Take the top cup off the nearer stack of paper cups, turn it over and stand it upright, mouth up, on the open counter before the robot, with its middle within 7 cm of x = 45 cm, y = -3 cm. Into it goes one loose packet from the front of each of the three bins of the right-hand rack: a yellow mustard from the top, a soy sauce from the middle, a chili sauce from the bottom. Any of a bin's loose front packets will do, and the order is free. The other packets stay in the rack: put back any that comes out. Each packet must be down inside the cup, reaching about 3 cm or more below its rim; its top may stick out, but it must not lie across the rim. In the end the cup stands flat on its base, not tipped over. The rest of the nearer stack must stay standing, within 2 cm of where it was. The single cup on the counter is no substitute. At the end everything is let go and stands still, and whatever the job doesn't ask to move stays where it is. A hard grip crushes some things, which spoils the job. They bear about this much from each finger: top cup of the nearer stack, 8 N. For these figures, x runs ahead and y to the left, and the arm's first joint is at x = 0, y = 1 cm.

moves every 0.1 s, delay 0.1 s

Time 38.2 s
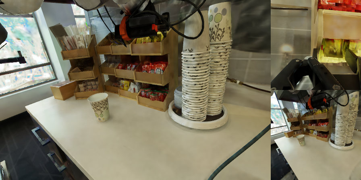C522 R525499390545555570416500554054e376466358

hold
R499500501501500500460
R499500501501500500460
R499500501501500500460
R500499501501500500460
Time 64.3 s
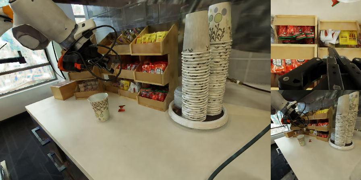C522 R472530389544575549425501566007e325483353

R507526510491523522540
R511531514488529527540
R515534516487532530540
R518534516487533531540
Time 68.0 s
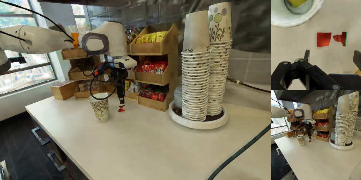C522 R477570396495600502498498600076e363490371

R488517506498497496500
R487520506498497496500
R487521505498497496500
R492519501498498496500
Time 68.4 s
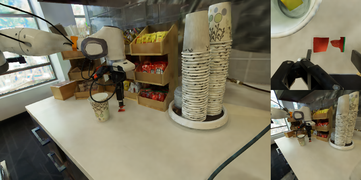C522 R474575399496600501495499600073e361491371

R497516497499499496500
R501514495499500497500
R502513495499500497500
R502510495
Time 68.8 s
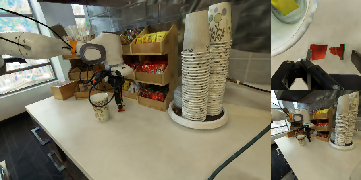C522 R472579399497600501495499600073e359492372

R502509496
R502506496
R502504496
R502503496
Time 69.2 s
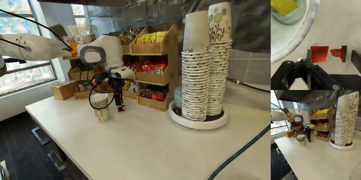C522 R472581399497600501495499600073e359493372

R502503497
R502502497
R501501497
R501499498
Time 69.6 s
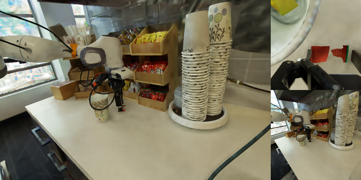C522 R473583399498600500496499600073e358495372

R500497498
R500497499
R500497499
hold
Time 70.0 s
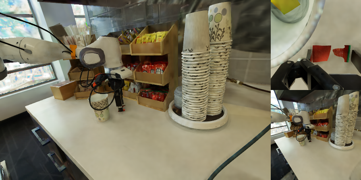C522 R473582398500600500494500600073e357496373

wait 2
R498501501
R498501501
R498501501
R498501501
R498501501
R498501501
R498501501
hold
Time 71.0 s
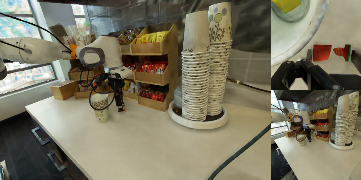C522 R473582398500600500494500600073e357496373

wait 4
R500502501
R500502501
R501503501
R501503500
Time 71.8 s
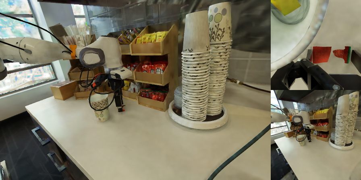C522 R473583398499600500494500600073e357496373

R502503500
R502503500
R503503500
R503503500
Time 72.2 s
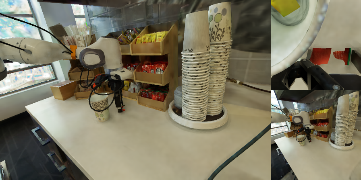C522 R472584398499600500494500600073e357496373

R503504500
R504504500
R504504500
R500500500500500500500
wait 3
R500502500
R500503500499500499500
R500503500
R500503500
R500504500499500499490
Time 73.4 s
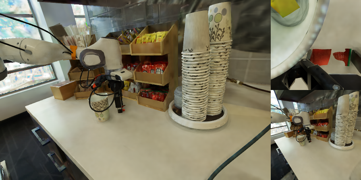C522 R472584398498600500494500600073e357496373

R500504500499500499490
R500504500499500499492
R499507500
R499507499
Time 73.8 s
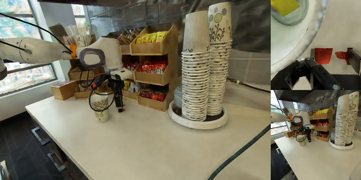C522 R472583398499600501494499600063e357496373

R499507499
R499506499
R499506499
R499506499
R499506499
R499506499
R499506499
R499506499499500499506
R499506499499500499506
R499506499499500499505
R500505499
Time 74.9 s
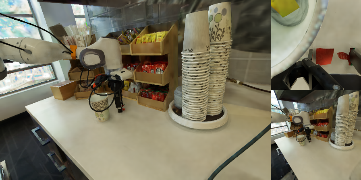C522 R472584398498600500494500600069e357496373

R500505499499500499493
R500505499499500498493
R500505499499500498493
R500507498
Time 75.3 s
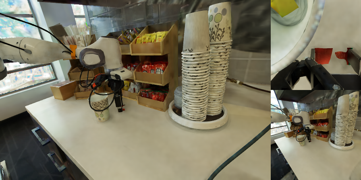C522 R472583399499600501494499600062e357496372

R500507497
R500507497
R500507497
R501507497
R501507497
R500507497
R501507497
R501507497
R500506497498500499506
R500506497498500499506
R501506497
R501505497
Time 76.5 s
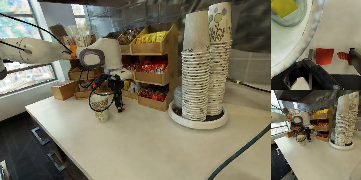C522 R472583399498600501494499600068e357496372

R501505497498500498493
R502505497498500498493
R501505497498500499494
R501505496
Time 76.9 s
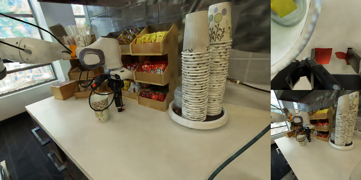C522 R472583399499600501494499600061e357496372

R501505496
R501505496
R501505496
R501505496
R501505496
R501505496
R501505496
R501505496
R501505496498500499506
R501504496498500499506
R501504496498500499505
R502503496
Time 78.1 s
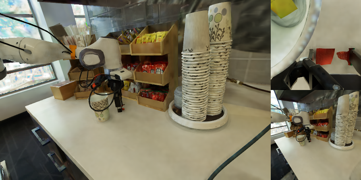C522 R471583399498600501494499600068e357496372

R502503496498500499492
R502504496498500499492
R502504496498500499494
R502505495
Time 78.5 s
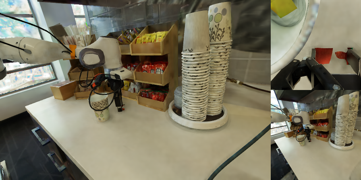C522 R472583399499600501494499600060e357496372

R502505495
R502505495
R502505495
R502505495
R502505495
R502505495
R502505495
R502505495
R502505495498500499506
R502504495498500499506
R502504495498500499505
R503503495
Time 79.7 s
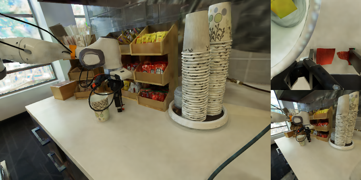C522 R471583399499600501494499600066e357496372

R503504495498500499493
R503504495498500499493
R503504495498500499494
R502505494
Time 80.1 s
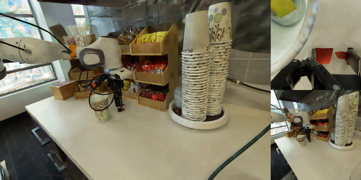C522 R472583399499600501494499600060e357496372

R502505495
R502505494
R502505495
R502505495
R502505495
R502505495
R502505495
R502505495
R502505495498501499506
R502505495498501499506
R502505495
R502504496
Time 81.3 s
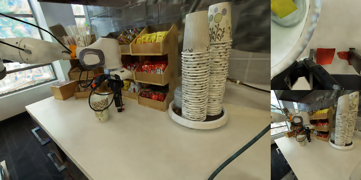C522 R471583399499600501494499600066e357496372

R502504496498500499492
R502504496498500499492
R502504495498500499494
R502506494
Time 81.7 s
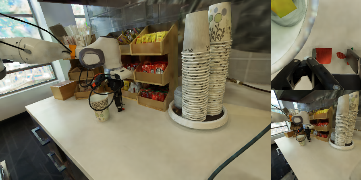C522 R472583399499600501494499600058e357496372

R502506494
R502505494
R502505494
R502506494
R502506494
R502505494
R502505494
R502506494
R502505494498501499506
R502505494498501499506
R502505495498501499505
R502504496
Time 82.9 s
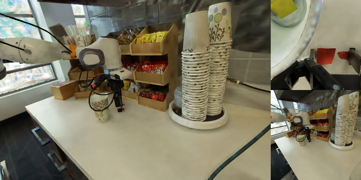C522 R471583399499600501494499600064e357496372

R502504496498500499493
R502504496498500499493
R502505496498500499494
R502506494
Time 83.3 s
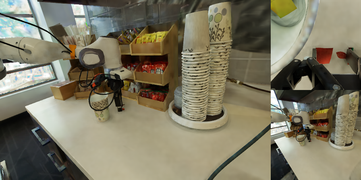C522 R472583399499600501494499600057e357496372

R502506494
R502506494
R502506495
R502506495
R502506495
R502506495
R502506495
R502506495
R502502495
R502498495
R502495495
R502492495
R504492495498501499517
R507492496498501499517
R507493496498501499515
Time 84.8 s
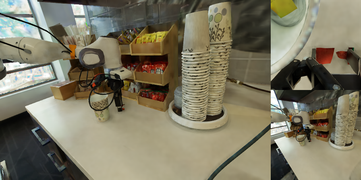C522 R472583399499600501494499600064e357496372

R507493497498501499505
R506493497
R506493497
R506492497
R506492497
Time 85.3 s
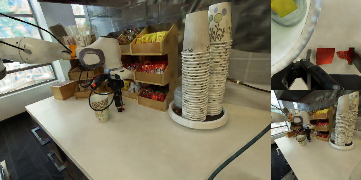C522 R472583399499600501494499600074e357496372

R506492498
R505493500
R504494501
R501497501
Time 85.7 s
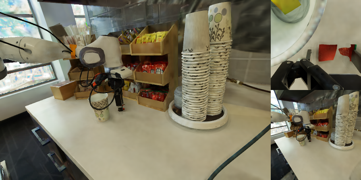C522 R473582398500600499494501600074e357496372

hold
hold
R498501500
hold
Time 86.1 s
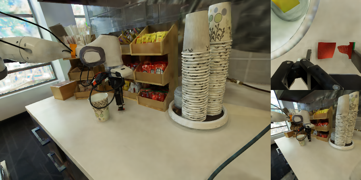C522 R474581399500600499494501600074e358496373

hold
hold
hold
hold
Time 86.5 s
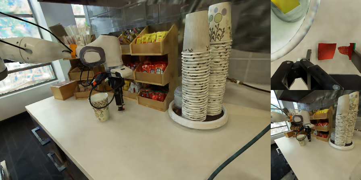C522 R473581399500600499494501600074e358496373

R500500502
R500500503
R500500504
R500500505
R500501505
R501501505
R501501505
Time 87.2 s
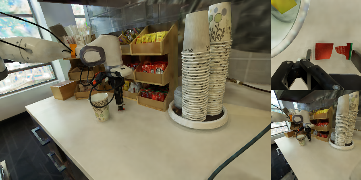C522 R473581400500600499494501600074e358496373

R501502505
R501503503
R501504502
R501505501
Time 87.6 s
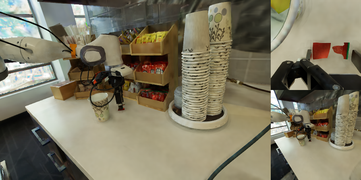C522 R473581401500600499494501600074e358496373

R501505501
R500505501
R500506502
R500506502
R500507502
R500507503
R500507503
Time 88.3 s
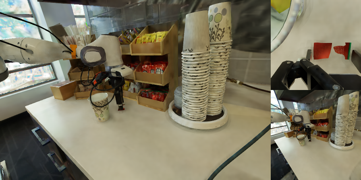C522 R473581400500600498494502600074e358497373

R500507503
R500508503
R501508503
R501507504
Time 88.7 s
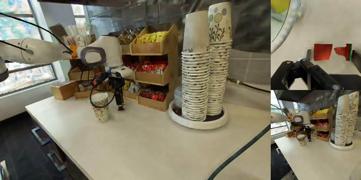C522 R473582400500600498494502600074e358497373

R502506504
R502505504
R502505504
R502506504
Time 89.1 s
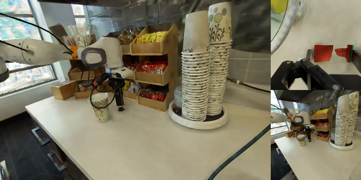C522 R473583400499600497494503600074e358498373

R502506504
R502506503
R503505503
R500500500500500500500
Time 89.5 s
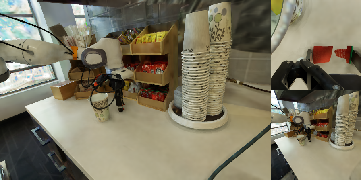C522 R473584400499600498495502600074e358498373

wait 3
R500501500
R500503500
R500503500500500500494
R500503500500500500494
R500503500500500500495
R499504498
R499504498
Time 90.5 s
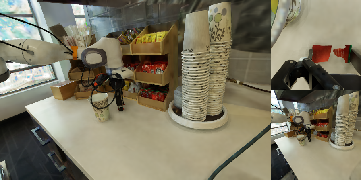C522 R473583401499600498494502600068e359498373

R499504498
R500504498
R500504498
R500504498
R500504498
R500504498
R500504498
R500504498500500500505
R500503498500500500505
R500504498500500500505
R500503498
R500502498500500500493
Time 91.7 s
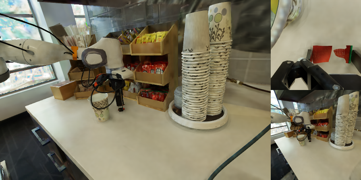C522 R473584401499600498494502600073e359498373

R500502498500500500494
R499503498500500500495
R499504497
R499504497
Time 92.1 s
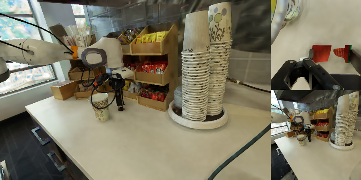C522 R473583401499600498494502600067e359498373

R499504497
R499504497
R499504497
R499504497
R499504497
R499504497
R499504497
R499502497
R499500497
R499498497
R499497497
R499495497
R499493497
R499493497
R499493497
R499493497
R499493497
R499493497
R498493499
R498494500
R496496501
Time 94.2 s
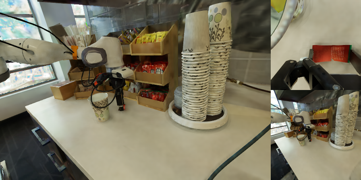C522 R474582400499600497495502600067e359497373

R496497501
R496499501
R497499500
R498500500
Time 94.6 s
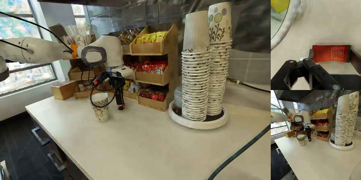C522 R473582400499600498495502600067e359497373

hold
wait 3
R501496500
R501493500500499499500
R501482500500497499500
